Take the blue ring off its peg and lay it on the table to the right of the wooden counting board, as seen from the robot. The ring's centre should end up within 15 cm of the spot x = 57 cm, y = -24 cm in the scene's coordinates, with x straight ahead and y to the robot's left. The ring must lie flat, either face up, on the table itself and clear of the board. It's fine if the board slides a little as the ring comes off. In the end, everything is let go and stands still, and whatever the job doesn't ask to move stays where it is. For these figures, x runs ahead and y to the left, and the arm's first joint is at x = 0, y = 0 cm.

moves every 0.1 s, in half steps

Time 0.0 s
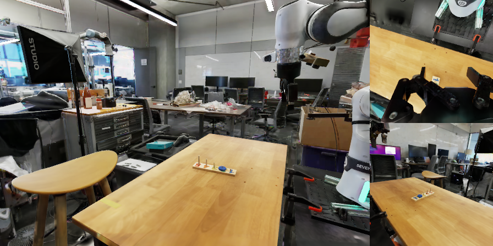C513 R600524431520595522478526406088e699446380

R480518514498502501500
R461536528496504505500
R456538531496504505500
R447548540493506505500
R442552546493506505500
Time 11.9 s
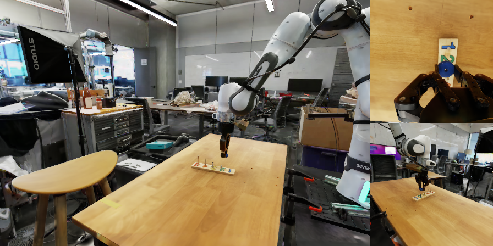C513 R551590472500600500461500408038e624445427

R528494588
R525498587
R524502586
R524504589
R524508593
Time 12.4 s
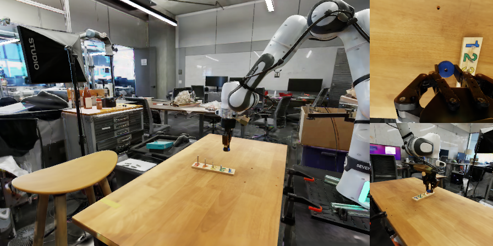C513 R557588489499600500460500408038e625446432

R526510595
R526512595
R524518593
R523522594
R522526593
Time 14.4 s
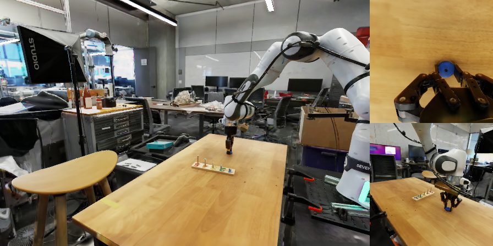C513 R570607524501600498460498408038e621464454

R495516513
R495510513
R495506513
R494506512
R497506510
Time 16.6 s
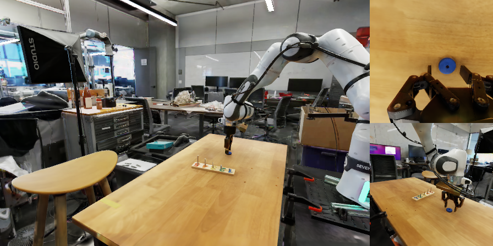C513 R568607527499600501461501408065e620465454

R506336488
R510324483
R515364480
R519412474
R520456473495500496500
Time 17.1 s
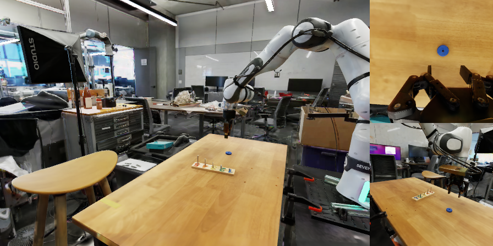C513 R566583529498600502461501408065e626454447

R522482472495500496500
R521488475497500495500
R518484477
R514480482
R511480487
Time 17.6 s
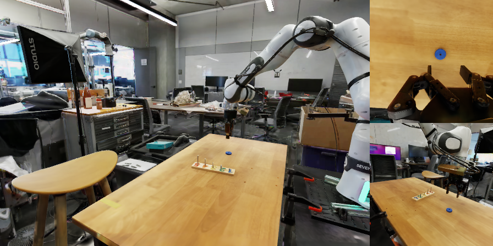C513 R568583526500600500461500408065e627453446

R508484494
R506492498
hold
R501504502
R500506503
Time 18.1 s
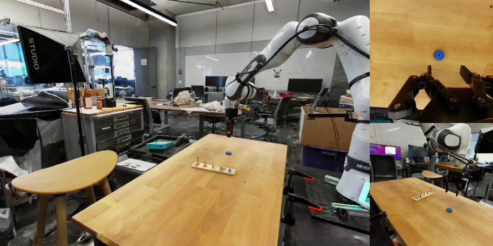C513 R569581525500600500461500408065e628451444

R498504504
R496504505
R496504505
R496504505
R496504505
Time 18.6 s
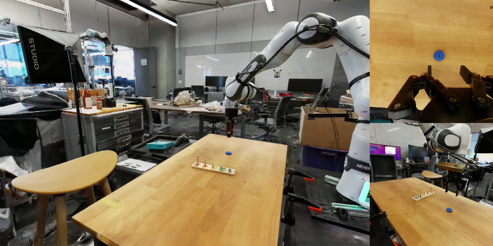C513 R569581525500600500461500408065e628451444

R496504505
R496504505
R496504505
R496502505
R496502505
R496500505
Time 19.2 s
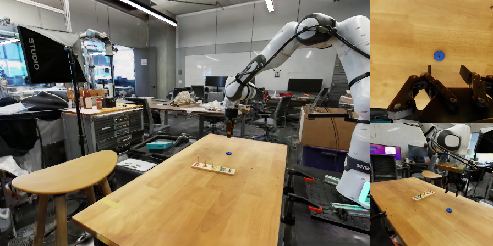C513 R569581525501600500461500408065e628452444

R496500505
R498500504
hold
hold
hold
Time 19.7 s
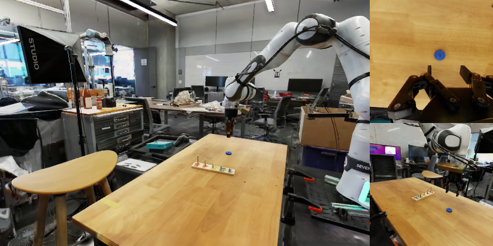C513 R569581526500600500461500408065e628452444

hold
hold
hold
hold
hold
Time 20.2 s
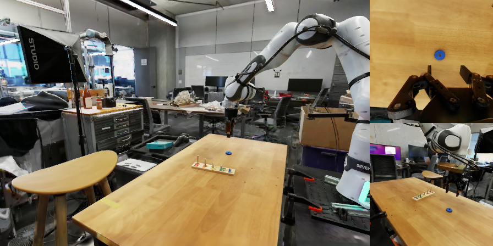C513 R569581526500600500461500408065e628452444

hold
hold
hold
hold
hold
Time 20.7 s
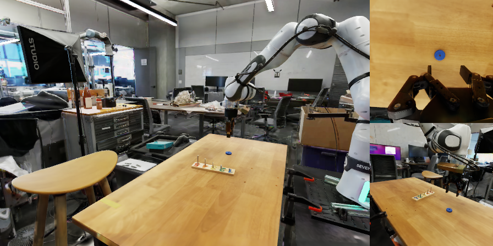C513 R569581526500600500461500408065e628452444

done
